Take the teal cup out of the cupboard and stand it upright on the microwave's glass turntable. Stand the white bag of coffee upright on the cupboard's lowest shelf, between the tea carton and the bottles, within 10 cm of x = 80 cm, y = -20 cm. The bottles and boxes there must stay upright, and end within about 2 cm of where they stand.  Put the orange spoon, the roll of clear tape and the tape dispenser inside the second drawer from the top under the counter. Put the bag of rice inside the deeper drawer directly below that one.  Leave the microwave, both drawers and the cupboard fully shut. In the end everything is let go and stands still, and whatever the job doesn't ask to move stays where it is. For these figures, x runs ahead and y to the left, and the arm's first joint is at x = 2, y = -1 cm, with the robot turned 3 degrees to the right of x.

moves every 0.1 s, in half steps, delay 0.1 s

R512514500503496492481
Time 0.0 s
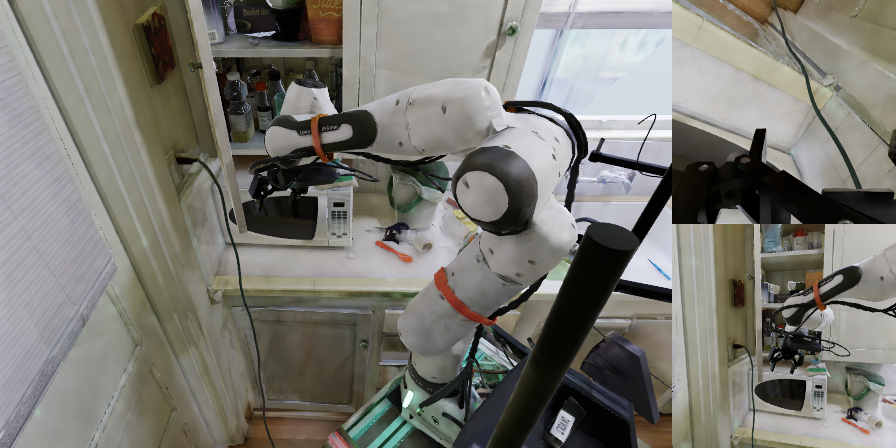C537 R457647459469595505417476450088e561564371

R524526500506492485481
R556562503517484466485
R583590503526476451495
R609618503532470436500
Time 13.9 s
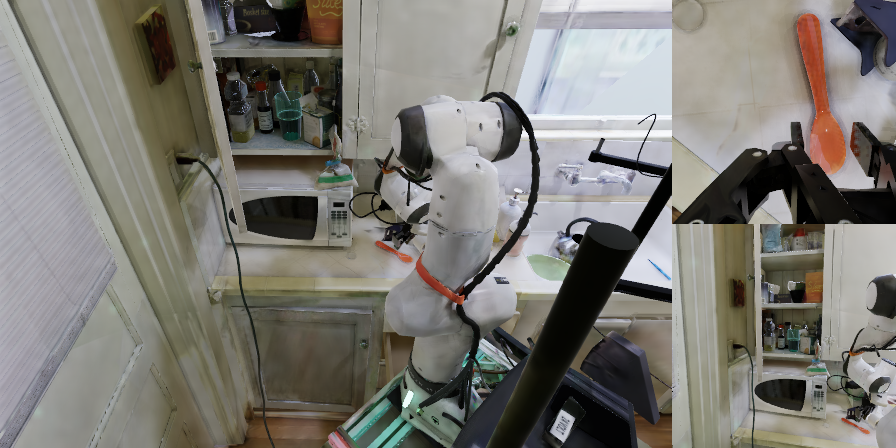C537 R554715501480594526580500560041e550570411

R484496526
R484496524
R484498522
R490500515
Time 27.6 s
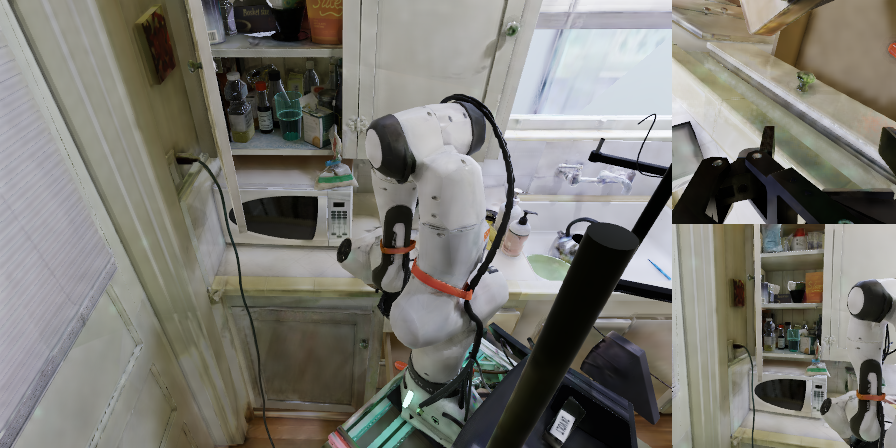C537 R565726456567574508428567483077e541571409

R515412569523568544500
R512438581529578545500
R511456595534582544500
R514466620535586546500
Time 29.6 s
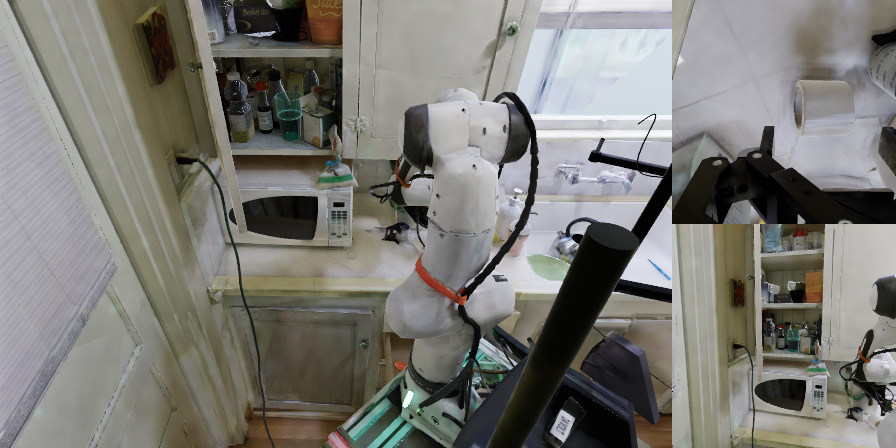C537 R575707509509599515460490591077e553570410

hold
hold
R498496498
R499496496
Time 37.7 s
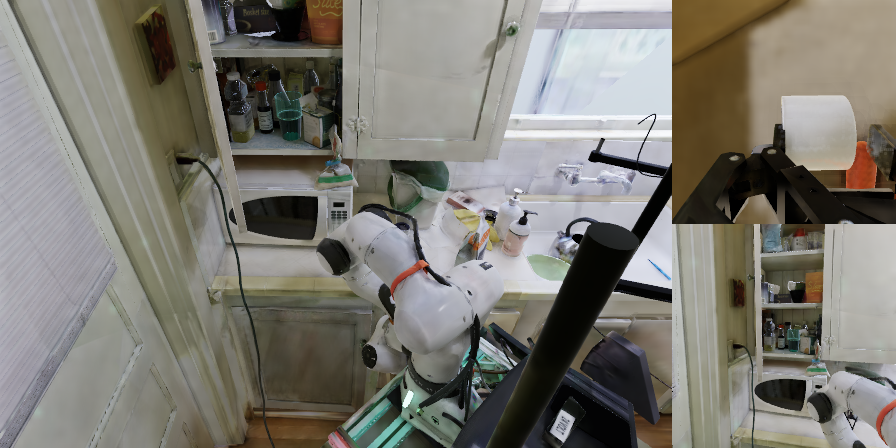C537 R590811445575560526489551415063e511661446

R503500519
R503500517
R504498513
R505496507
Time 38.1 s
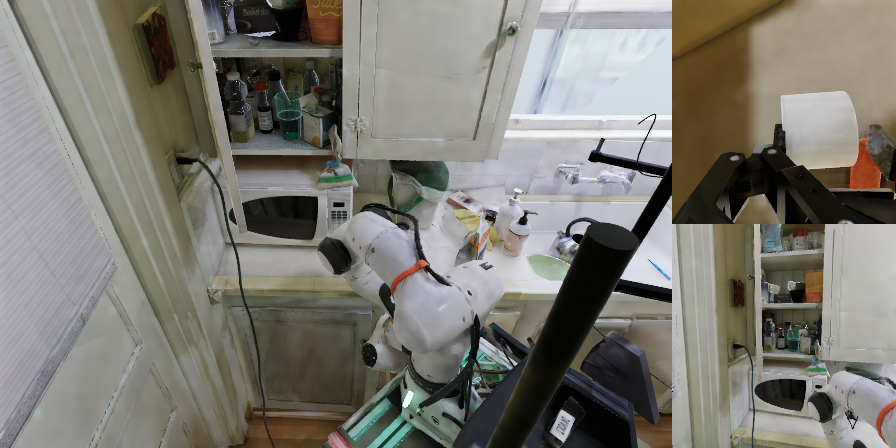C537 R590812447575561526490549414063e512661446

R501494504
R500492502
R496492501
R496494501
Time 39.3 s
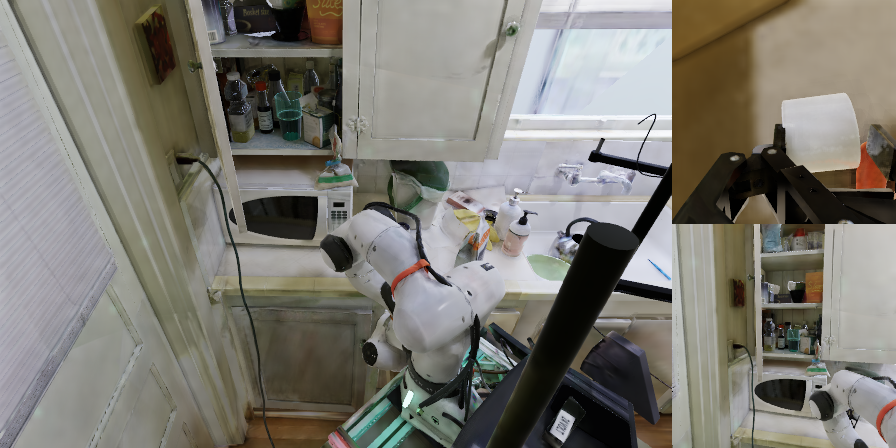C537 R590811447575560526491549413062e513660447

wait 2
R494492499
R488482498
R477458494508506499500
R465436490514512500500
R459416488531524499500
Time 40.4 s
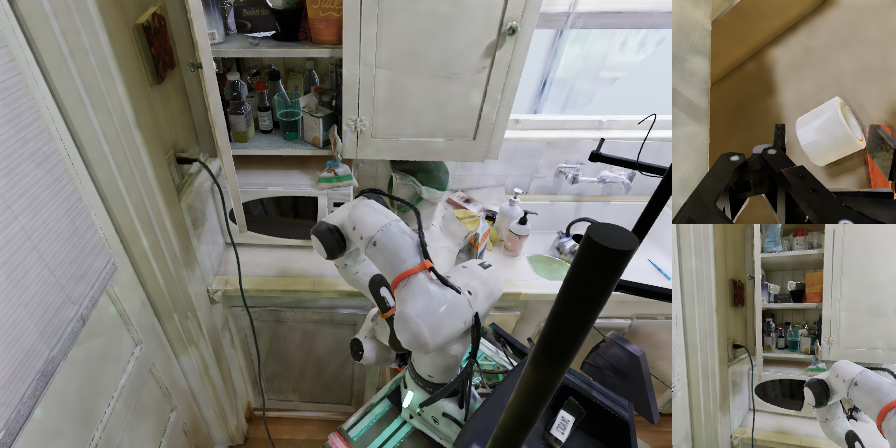C537 R582796446580554527482563425063e507647445

R448350472498512489511
R448342470479504493508
R448334470468498495500
R450324472463494502500
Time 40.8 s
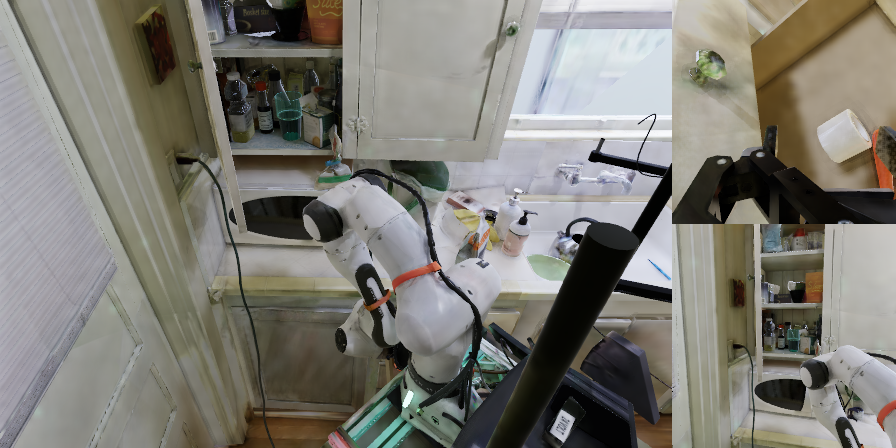C537 R574778443583550524484564425074e505628440

R449316474460492508500
R454314483465496519500
R457316491470502526500
R462326512475506532500
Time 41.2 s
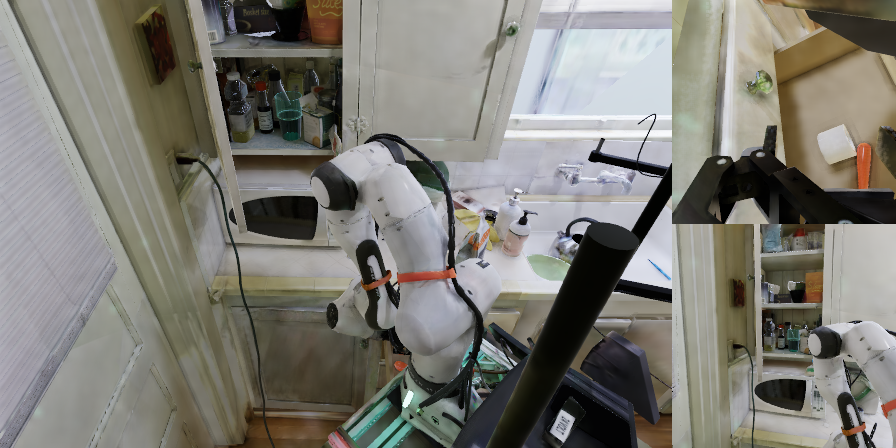C537 R566751441580556520488547413074e516597429

R463334531480508537500
R463358555480500539500
R464376575478490537500
R468402598477476533500
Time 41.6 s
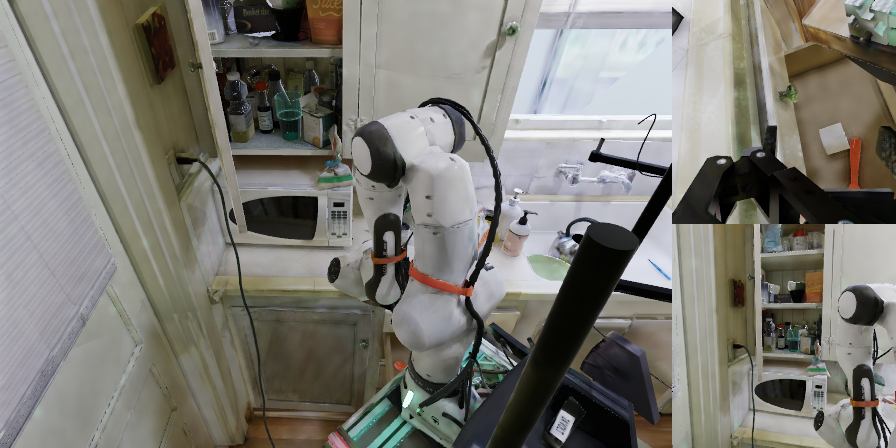C537 R562729449573567514485535408074e535574412

R469422617475464530500
R472440637476456525500
R475452660477448521500
R477462683483442518500
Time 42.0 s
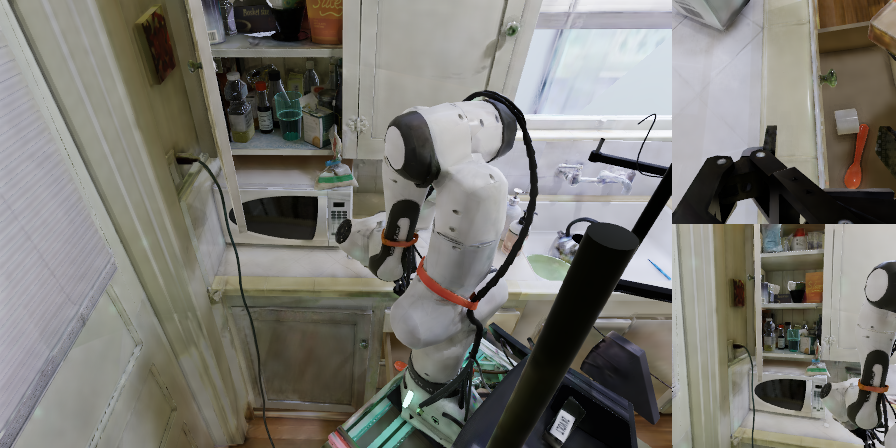C537 R560719463564575518499524403074e545567401

R479470697487436516500
R485480700494434513500
R487490700496434512500
R485500696498432510500
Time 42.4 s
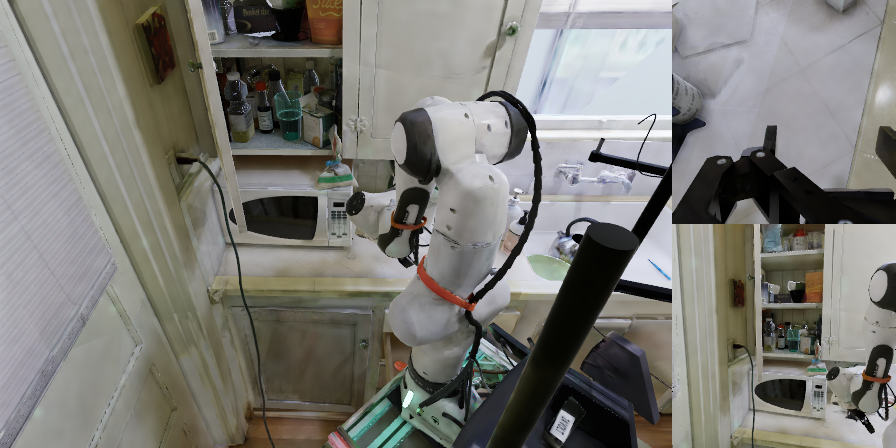C537 R557711488551580532529519406074e548567402

R484506694500432510500
R487512662501442508500
R490516630499454506500
R491518586499472506500
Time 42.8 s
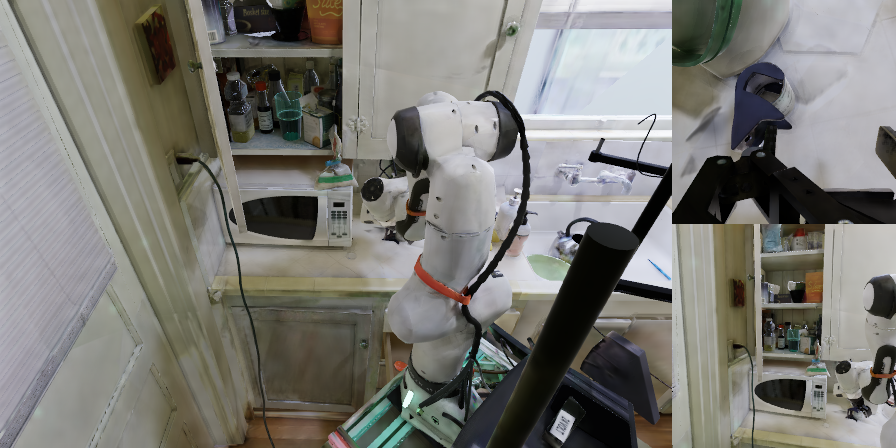C537 R557709511537581546556520420074e548570411

R487516557499482506500
R486514538499490506500
R489510531499494506500
R490506527501494506500
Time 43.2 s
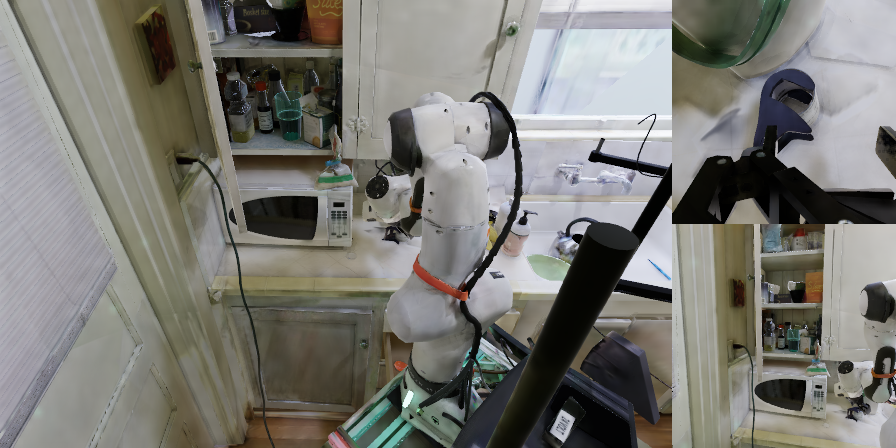C537 R556710516534581548562519424074e547573416

R490506527501496508500
R495506521501496506500
R499508516
R501506508
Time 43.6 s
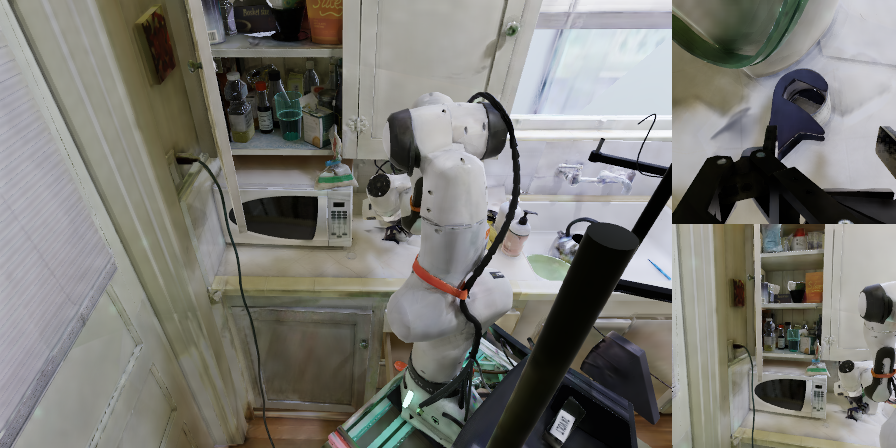C537 R555711519530582549564521426074e547574417

R499502504
R498500500
R498496498
R499496496
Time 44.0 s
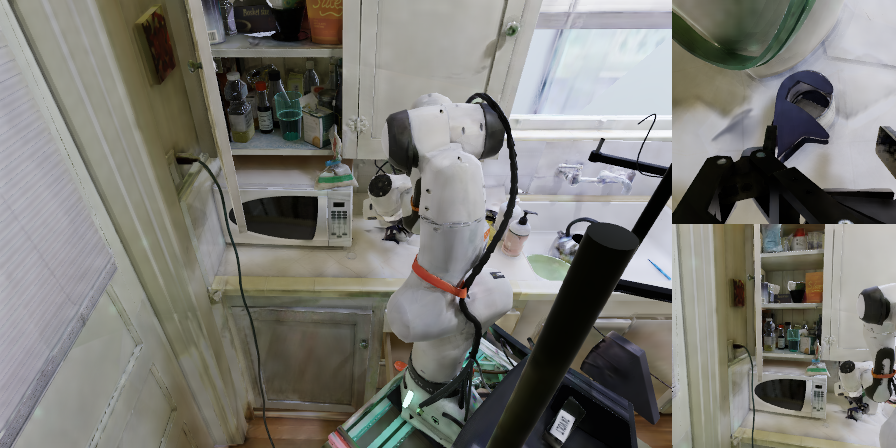C537 R555712520530582549564521426074e547575419

R499496496
R499496496
R499496496
R499496496
R499496496
R499496496
R502502502
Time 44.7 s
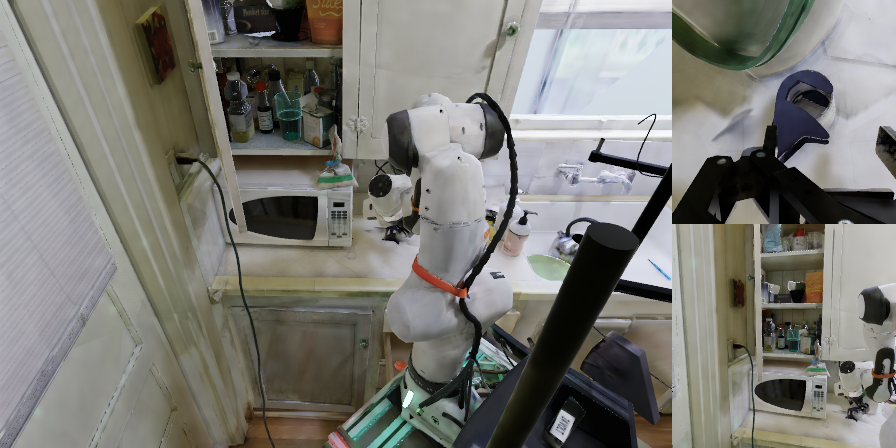C537 R555712520530582549564521426074e547575419

R503506507
R511522522500496500500
R516538539500494500500
R522556550498494500500
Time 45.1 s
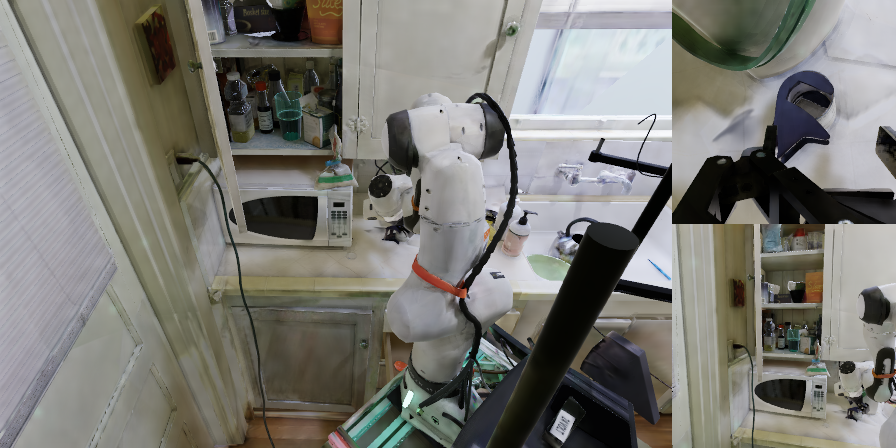C537 R556712521529581550565522427074e547576421

R525570557498494500500
R524576556
R520576554
R513564545
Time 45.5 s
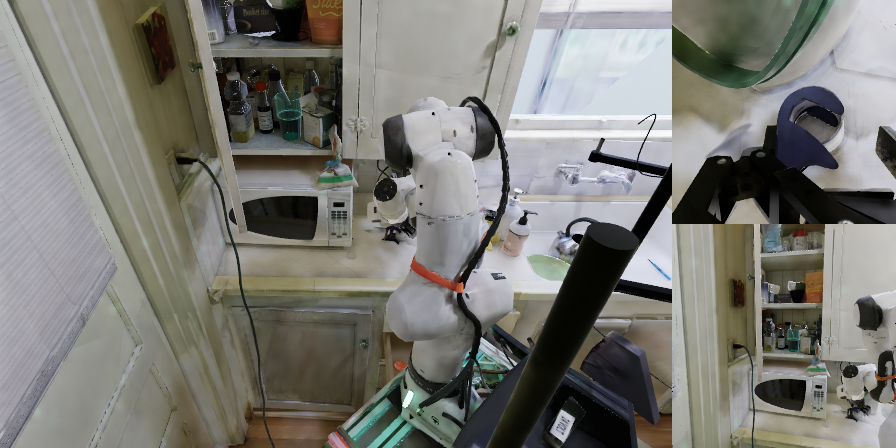C537 R559718526529581550566521428074e546580427

R506550537
R505550519
R502540514
R498524514498498502460
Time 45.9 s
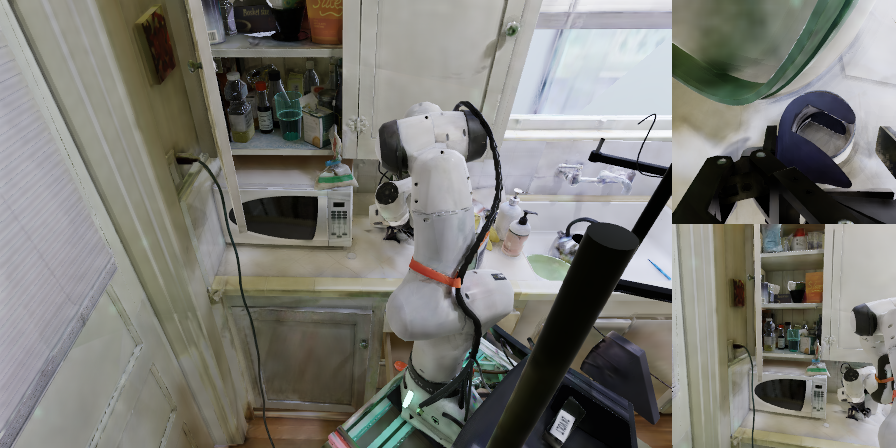C537 R561724529529582550566521428074e546584432

R498516514500498502460
R498512512500500502460
R498512512500500502460
R498514510498500502460
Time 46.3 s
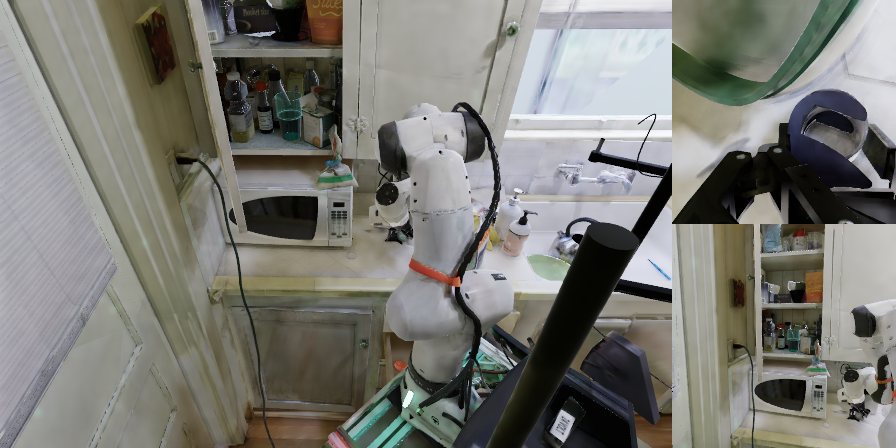C537 R561724530528582550567521428056e546585433

R497514506498500502460
R498514502498500500460
R496514497
R497514495
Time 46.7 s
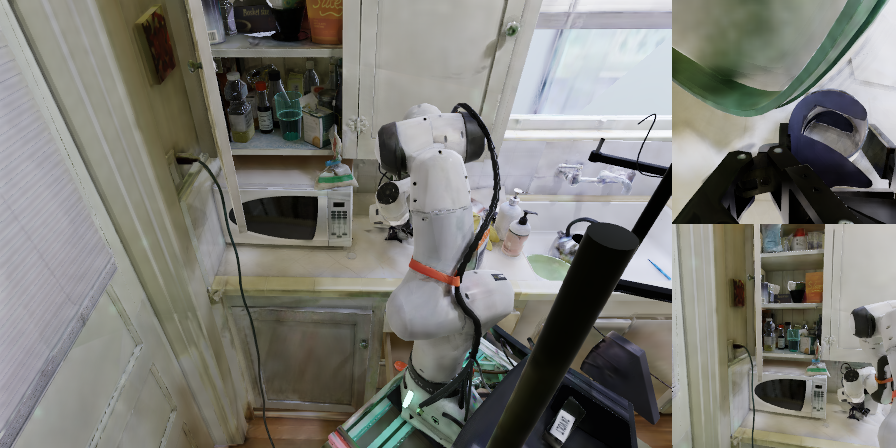C537 R561724532528581551567522429056e546586434

R497514493
R497514493
R497514493
R497514493
R497514493
R497514493
R497514493
R497514493
R497514493
R497514493
R497514493
R497514493
R497514493
R497514493
R497514493
R495504491
R494494489
R492468476
R488444464496504499490
R487428429496512497490
R490414399495518493490
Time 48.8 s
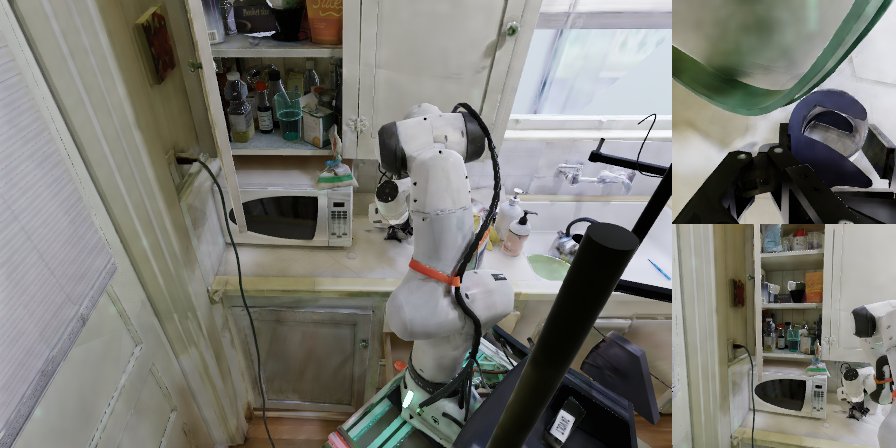C537 R560723531528582550565522427056e546585432

R497414354494530489490
R502420318490538486490
R503428286486542486490
R504436268484542485490
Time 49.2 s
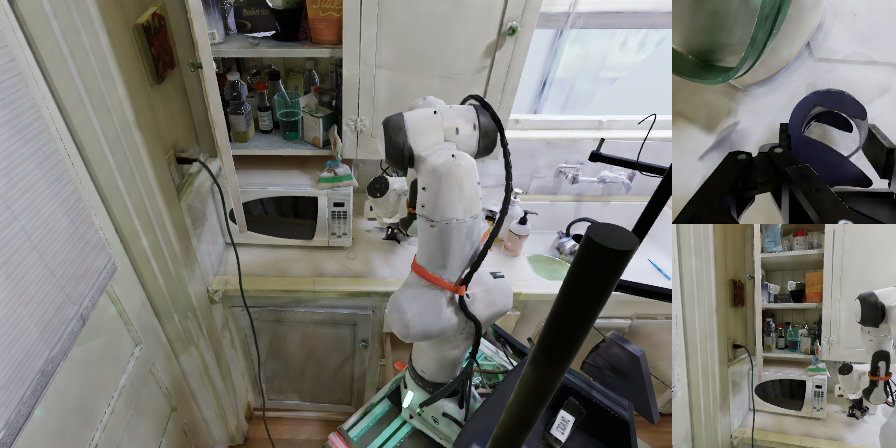C537 R558715518536583544554520418056e546576420

R506444254483536481490
R510452246481530479490
R513468249480522473490
R516482256483516469490
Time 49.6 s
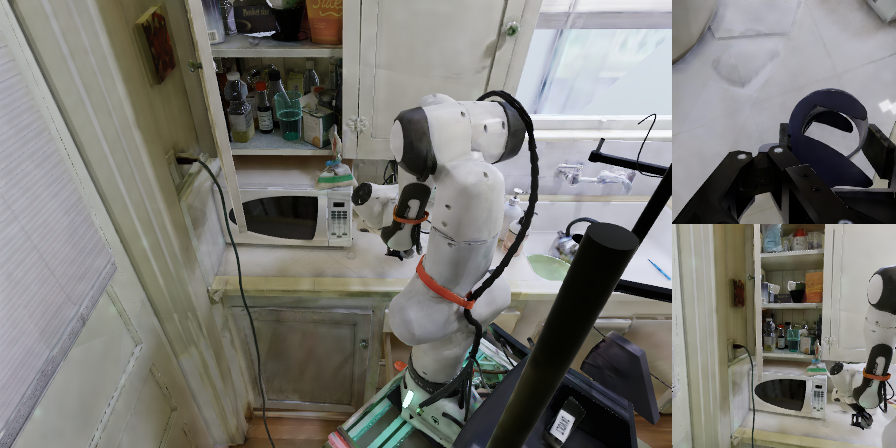C537 R557711489549582530540510409056e549567402

R520506281489510464490
R525524303494508463490
R530546335504516464490
R536560360511524467490
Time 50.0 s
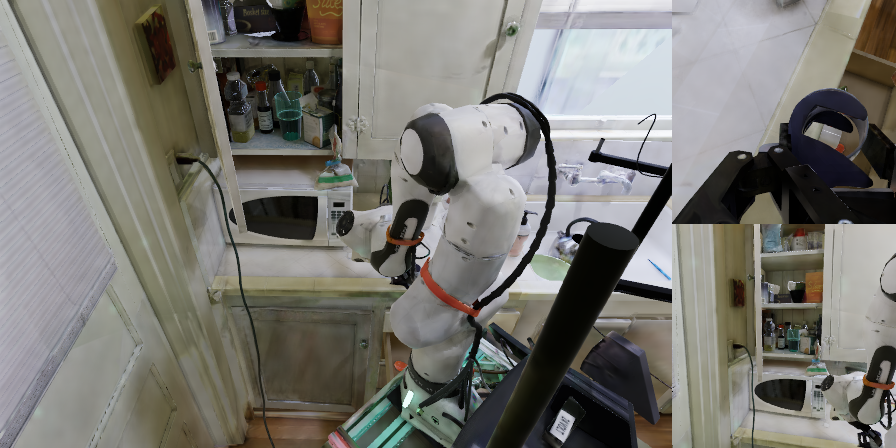C537 R557714458563574523536499407056e548565394

R538582389520534475490
R541600409525538480490
R545620430525534482490
R545638446525530482490
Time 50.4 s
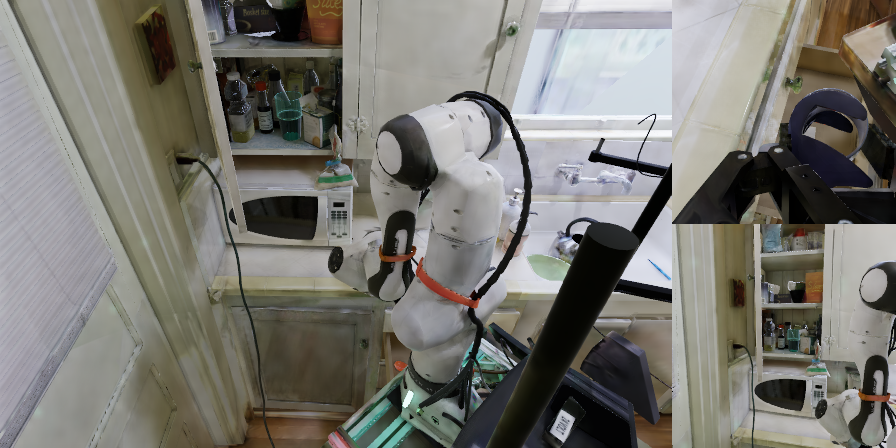C537 R560726445570568519521506402056e539570404

R544658464525526486490
R544672475524524488490
R546678489524522488490
R551676500524522488490
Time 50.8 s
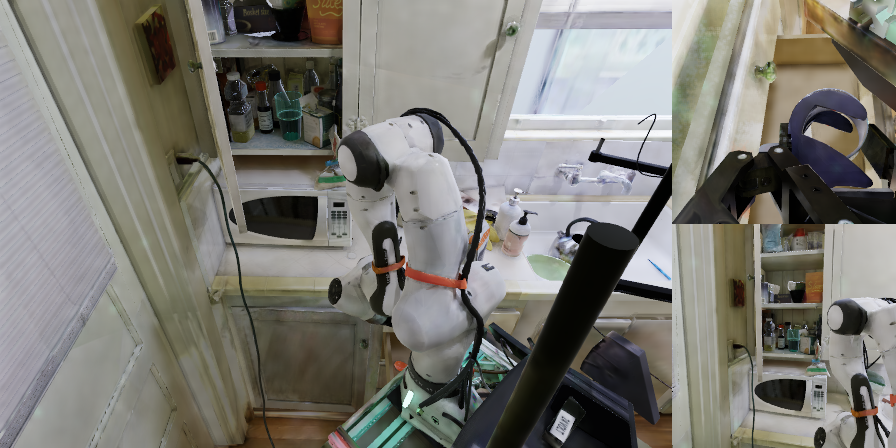C537 R563747439575564516506518402056e524588427

R552670516526514490490
R552664528528506490490
R551648538523490496490
R545634546516476499490
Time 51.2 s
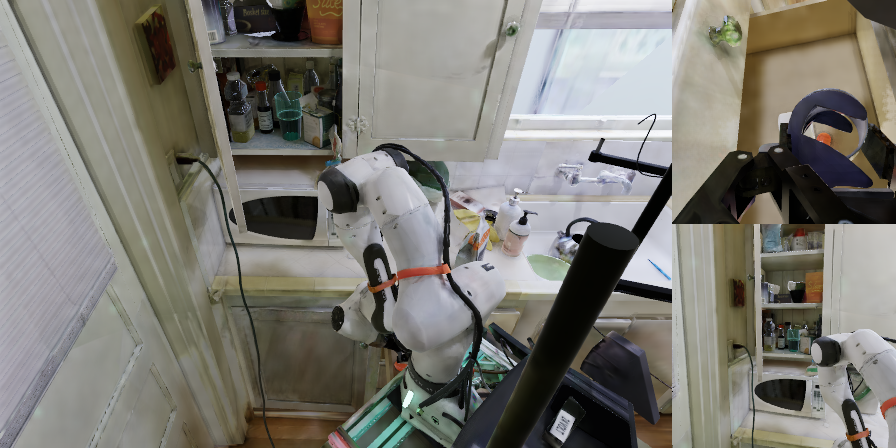C537 R568773439577562516497528404056e513616442

R541612551505456505490
R534592556496444510490
R529576557488434512490
R525564561484428512490
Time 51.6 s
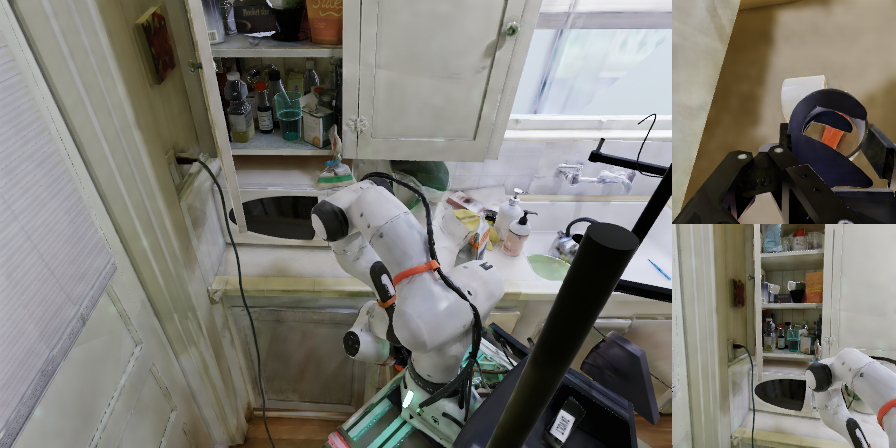C537 R571796443566568532517528406055e509639446

R519554558486432510490
R514550555489436506490
R512542551495452503490
R511536548500462502490
